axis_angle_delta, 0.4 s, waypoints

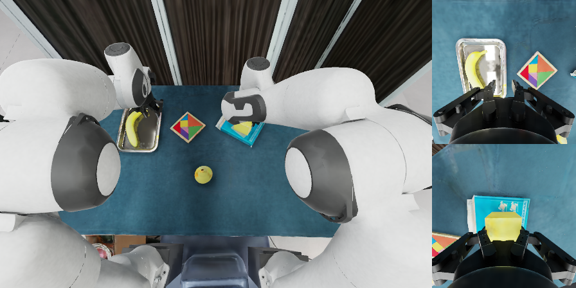R 576 -113 77, -1 0 -100, -44 -90 0, 62. L 568 282 125, 0 0 -100, 3 -100 0, 40. Camera 104 -11 869, 41 2 -91, 4 -100 -1

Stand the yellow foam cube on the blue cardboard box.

right position: 0.5 0.4 0.7; rotation: -0.42 -0.91 -0.02 0.6; gripper: 2.2
left position: -0.1 0.0 0.0; rotation: 0.10 -0.43 0.90 0.7; gripper: 4.0
